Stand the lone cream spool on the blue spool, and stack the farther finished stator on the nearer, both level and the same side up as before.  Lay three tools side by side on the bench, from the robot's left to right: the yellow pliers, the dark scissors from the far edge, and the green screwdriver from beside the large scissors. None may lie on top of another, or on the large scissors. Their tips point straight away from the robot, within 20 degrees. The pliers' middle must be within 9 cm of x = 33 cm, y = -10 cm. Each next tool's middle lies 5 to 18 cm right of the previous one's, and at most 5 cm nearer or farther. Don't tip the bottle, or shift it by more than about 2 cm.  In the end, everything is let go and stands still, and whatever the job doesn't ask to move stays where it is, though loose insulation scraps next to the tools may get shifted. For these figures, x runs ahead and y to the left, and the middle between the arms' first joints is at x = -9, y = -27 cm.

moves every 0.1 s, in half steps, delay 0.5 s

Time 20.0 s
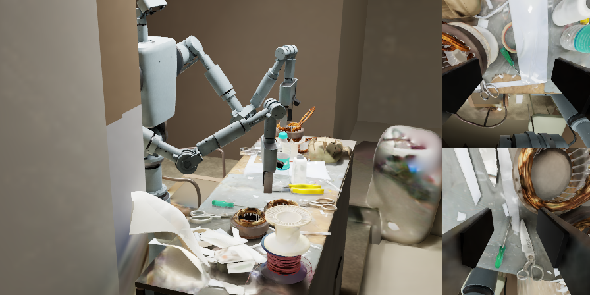C520 R542696689500600499500499400052e469657660 L568668797498600503466502406088e528663814

R545516488500480500500e523470494
R563522479500474500500e533456490
R549516482500480500500e527462492
R522504490498492501500e514480497
R503500497
hold
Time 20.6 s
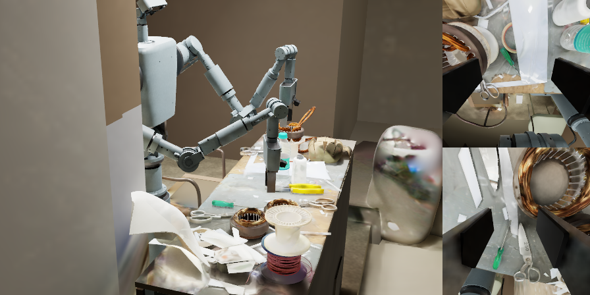C520 R546698688500600500508500400052e471654659 L568668797498600503466502406088e528663814

hold
hold
R501528504e494508500
R499580509e484524504
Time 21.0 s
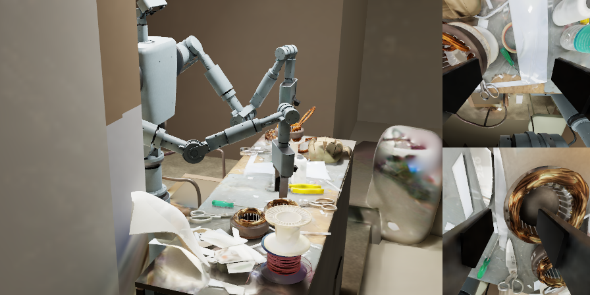C520 R552700685500600499516499401052e475649658 L568668797498600503466502406088e528663814

R493590509e481528505
R493546505e490514502
R498510501
hold
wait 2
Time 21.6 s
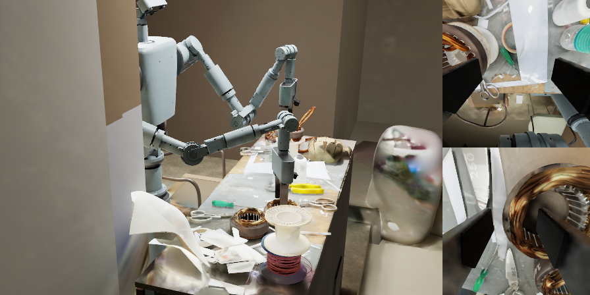C520 R552713686500600499516499401052e473651658 L568668797498600503466502406088e528663814

R500500500500500500462
R500500500500500500462
R500500500500500500479
R500500500500498500486
R500500500500498500486
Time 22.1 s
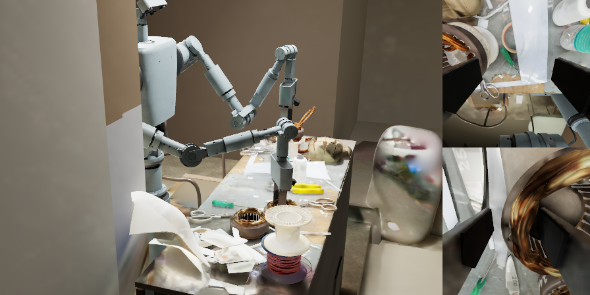C520 R552714687499600498517499401052e472653658 L568668797498600503466502406088e528663814

R500500500500500500486
hold
hold
hold
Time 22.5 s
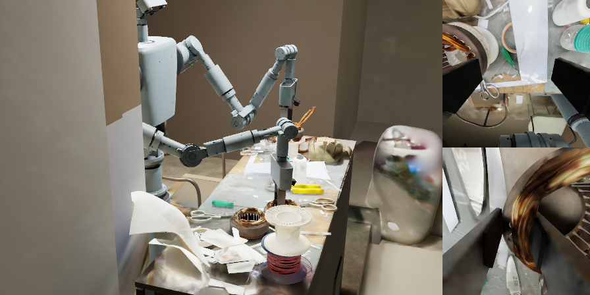C520 R552714687499600499516499401029e472653658 L568668797498600503466502406088e528663814

hold
R500480500
R500460500
R500432500
R502412499
R504406499501486497490
R502408499502472499490
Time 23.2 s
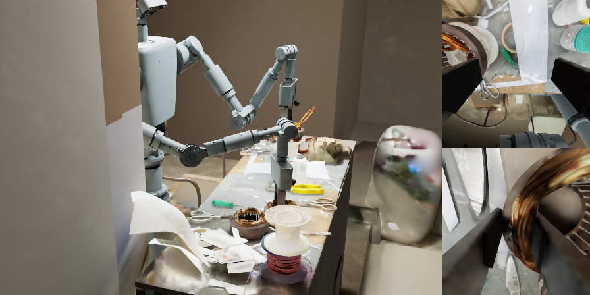C520 R551714686498600498517498401028e473652658 L568668797498600503466502406088e528663814

R476420481500470500490
R451438465499470498490
R448454462499472498490
R453458464501470497490
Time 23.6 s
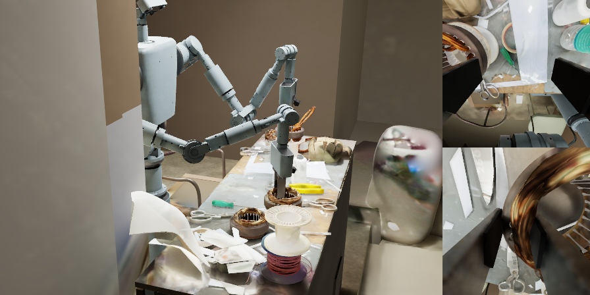C520 R551697686499600499522499402028e475648656 L568668797498600503466502406088e528663814

R475478479499484498490
R497496492
hold
hold
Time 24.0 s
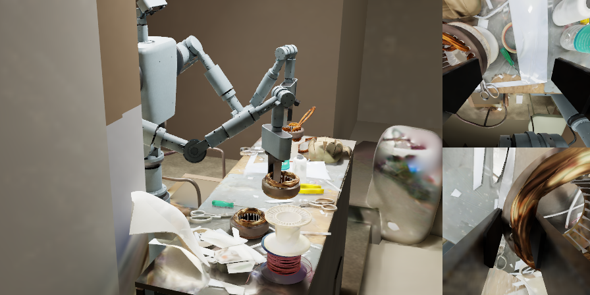C520 R543683680499600499545499410028e476647651 L568668797498600503466502406088e528663814

hold
R498500501502502499490e497504503
R491508499501506497490e486520514
R481518494501512496490e474538527
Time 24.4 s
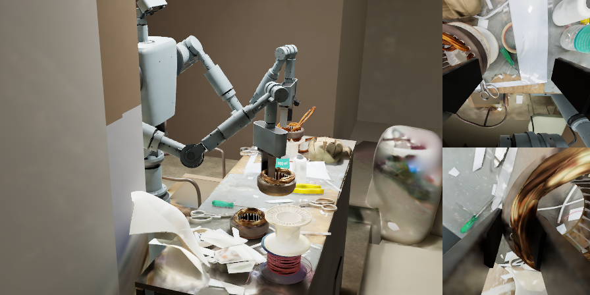C520 R539680678499600499551499414028e474650647 L568668797498600503466502406088e528663814

R468524488501518497490e461552538
R459530481501522497490e451558548
R452534468502528499490e445560548
R444536463503532503490e442554547
R441536462502530506490e447544543
R448532468502524506490e457534533
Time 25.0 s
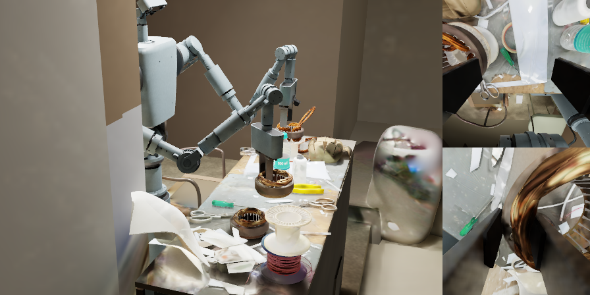C520 R537682677502600499546498411028e471655651 L568668797498600503466502406088e528663814

R467520480501516504490e471520521
R485508493501508502490e488508509
R496502499
hold
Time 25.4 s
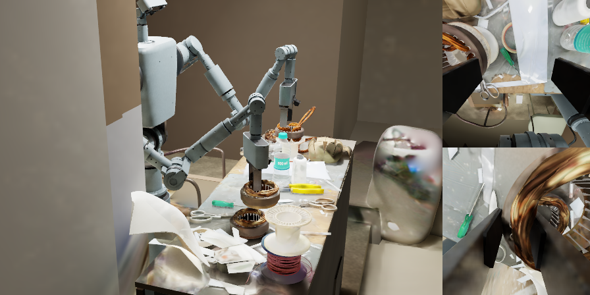C520 R526689669501600498526498403028e460666660 L568668797498600503466502406088e528663814

hold
hold
R499514498e492506503
R500536500e480514509
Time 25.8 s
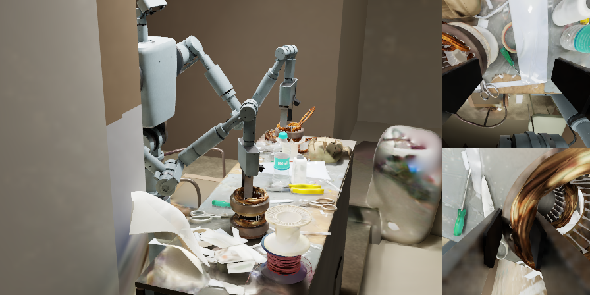C520 R520692666498600499517499401028e455670664 L568668797498600503466502406088e528663814

R498540501e479516512
R496522501e488508507
R498504501
hold
hold
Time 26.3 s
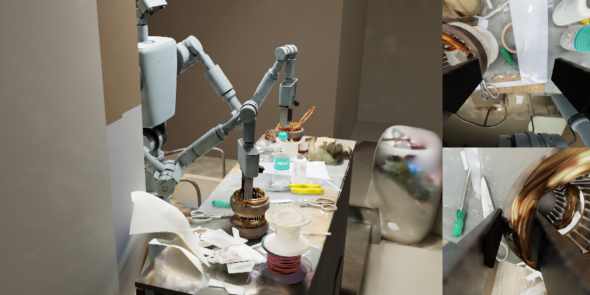C520 R521696666499600499516499401028e454671665 L568668797498600503466502406088e528663814

hold
R497502499500498500523
R498502501500498500523
R500500500500500500510
